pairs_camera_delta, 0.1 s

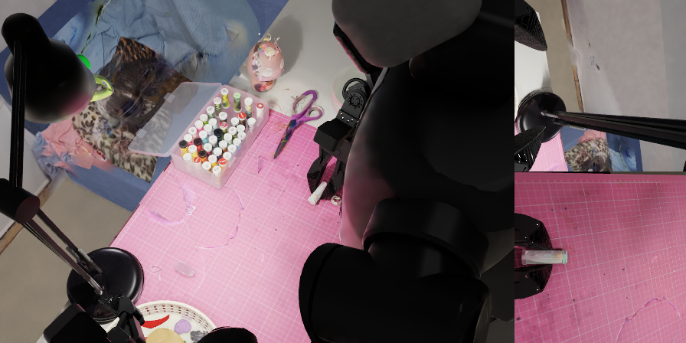R 136 46 1083, -29 76 58, -78 -54 32, 18. L -270 225 717, -64 -15 75, 64 -64 41, 92. Camera 964, 0 -51 -86

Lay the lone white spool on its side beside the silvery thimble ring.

R: position x=+4 y=-10 z=-9 rotation rx=+0.1 ry=+0.1 rz=-0.1 grip=+12 | L: position x=+25 y=-4 z=+32 rotation rx=+1.7 ry=-1.4 rz=+0.3
